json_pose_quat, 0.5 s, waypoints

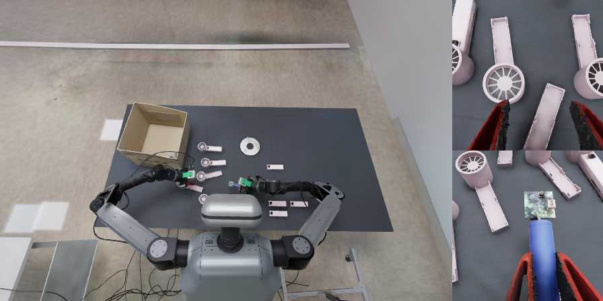R 317 -77 128, 20 68 -71, 96 -29 0, 19. L 358 204 122, 2 -62 -78, -100 -7 3, 46. Camera 73 28 1246, 39 -2 -92, -1 -100 2
{"right": {"position": [0.317, -0.077, 0.128], "rotation": [0.229, -0.743, -0.550, -0.305], "gripper": 0.019}, "left": {"position": [0.358, 0.204, 0.122], "rotation": [0.234, 0.694, -0.640, 0.233], "gripper": 0.046}}

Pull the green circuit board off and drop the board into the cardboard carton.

{"right": {"gripper": 0.000}, "left": {"position": [0.346, 0.017, 0.146], "rotation": [0.305, 0.555, -0.738, 0.233]}}
